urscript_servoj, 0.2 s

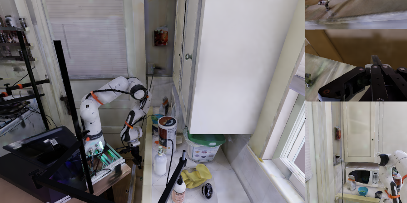R joints -26 58 5 -134 -108 130 149, 225 -219 -202, -21 -66 -72, 80 31 -52, 0. Camera -361 -999 892, 60 65 -46, 73 -68 0
servoj([-0.4512, 1.0099, 0.0812, -2.3408, -1.8775, 2.2694, 2.5946])
rq_move(255)

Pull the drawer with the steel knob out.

servoj([-0.4569, 1.1513, 0.0531, -2.2349, -1.9340, 2.2700, 2.6396])
